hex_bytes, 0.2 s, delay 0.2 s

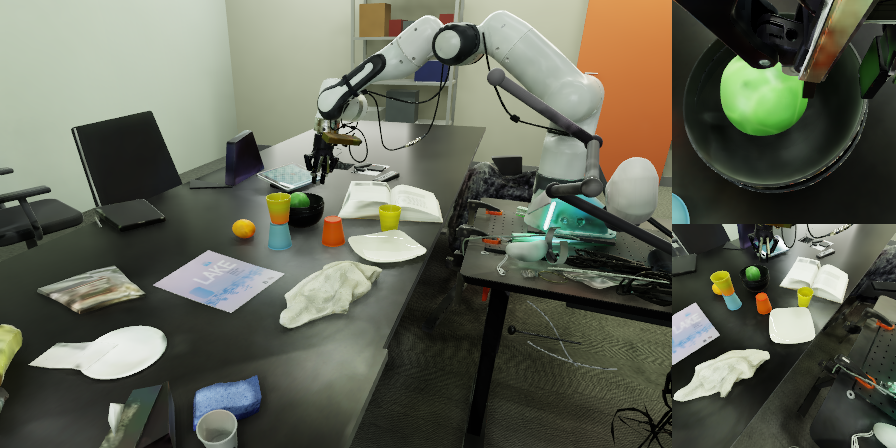R -68 457 1503, -17 98 -12, 80 21 56, 29. Camera 614, 0 38 92, 100 1 0

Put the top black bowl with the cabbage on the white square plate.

82984881381280D835AC5
